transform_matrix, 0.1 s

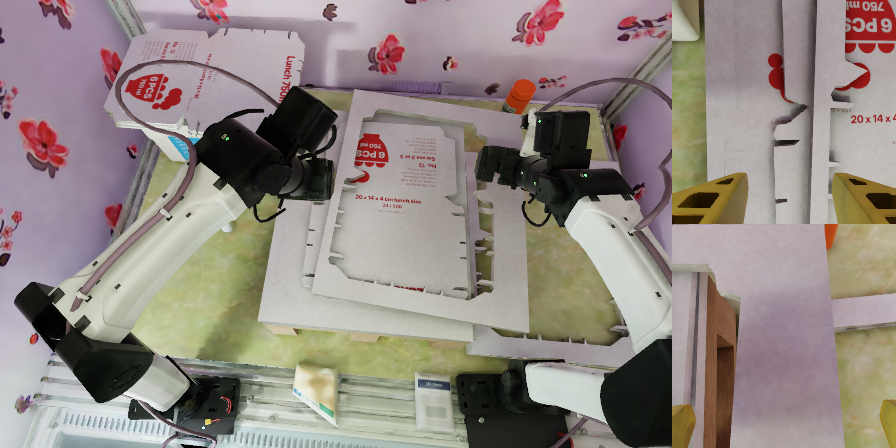R 393 -320 182, 66 -11 -75, -18 -98 -1, 92. L 330 59 246, 45 -17 -88, -15 -98 12, 40. Camera -6 10 803, 41 1 -91, -1 -100 -2
right matrix: 0.732 -0.177 0.658 0.393 -0.139 -0.984 -0.110 -0.320 0.667 -0.011 -0.745 0.182; gripper: 0.092
left matrix: 0.881 -0.150 0.449 0.330 -0.079 -0.982 -0.173 0.059 0.467 0.117 -0.876 0.246; gripper: 0.040

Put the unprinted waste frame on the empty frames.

right matrix: 0.740 -0.175 0.649 0.391 -0.132 -0.985 -0.114 -0.320 0.659 -0.001 -0.752 0.181; gripper: 0.093
